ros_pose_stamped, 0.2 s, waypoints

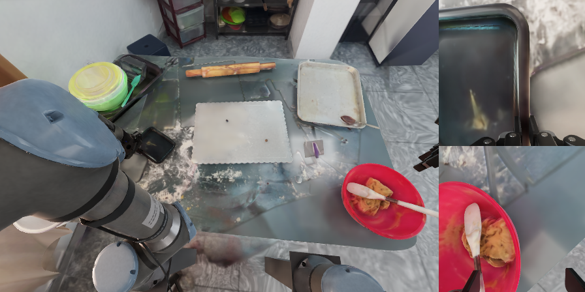R 374 -604 148, -23 31 -92, 60 -70 -38, 87. L 417 434 24, 15 -9 -98, -85 50 -17, 12. Camera 70 4 773, 47 9 -88, 9 -99 -5
right_pose: {position: {x: 0.3741, y: -0.6036, z: 0.1484}, orientation: {x: -0.921, y: -0.337, z: 0.054, w: 0.189}}
right_gripper: {position: 0.0872}
left_pose: {position: {x: 0.4170, y: 0.4339, z: 0.0235}, orientation: {x: -0.496, y: 0.864, z: -0.076, w: 0.043}}
left_gripper: {position: 0.0117}

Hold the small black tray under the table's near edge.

right_pose: {position: {x: 0.3742, y: -0.6037, z: 0.1485}, orientation: {x: -0.921, y: -0.337, z: 0.054, w: 0.189}}
right_gripper: {position: 0.0871}
left_pose: {position: {x: 0.4168, y: 0.4337, z: 0.0350}, orientation: {x: -0.496, y: 0.864, z: -0.076, w: 0.043}}
left_gripper: {position: 0.0001}
